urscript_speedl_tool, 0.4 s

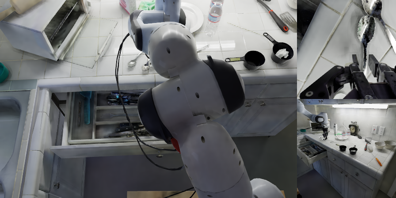R 61 922 677, 0 100 -3, -56 2 83, 21. Camera 1165, -1 89 46, 100 1 0

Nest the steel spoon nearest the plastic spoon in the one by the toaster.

speedl(in_tool([0.000, -0.001, 0.002, 0.01, 0.01, 0.00]), a=5)
rq_move(190)
